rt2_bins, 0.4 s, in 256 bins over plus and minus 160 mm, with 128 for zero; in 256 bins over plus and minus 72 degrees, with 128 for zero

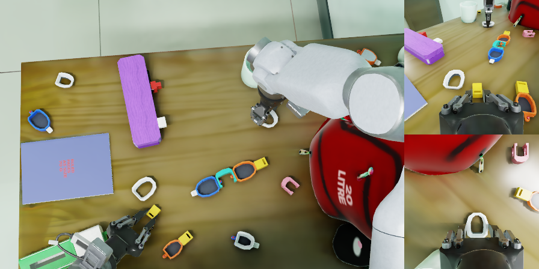R 508 -145 15, -2 -2 -100, -67 74 0, 48. L 298 143 11, 57 -54 -62, -69 -72 0, 21. Camera 121 43 1229, 28 -2 -96, -9 -100 0

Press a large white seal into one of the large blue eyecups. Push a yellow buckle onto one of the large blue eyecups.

0 128 128 128 128 128 128 255 128 127 129 128 127 128 255
